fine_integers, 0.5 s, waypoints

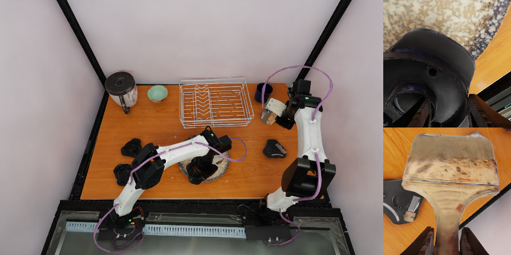R 356 -396 220, 40 -11 -91, 74 -54 39, 18. L 165 -45 67, -20 10 -97, -74 -67 8, 30. Camera -155 -12 967, 54 1 -84, -1 -100 -2
35601,-39606,21981,24954,13139,4442,1827,16524,-4479,6674,-28350,12783,3569,2971

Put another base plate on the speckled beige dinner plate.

35609,-39605,21987,24954,13137,4445,0,16480,-4452,3922,-28724,11962,3644,0
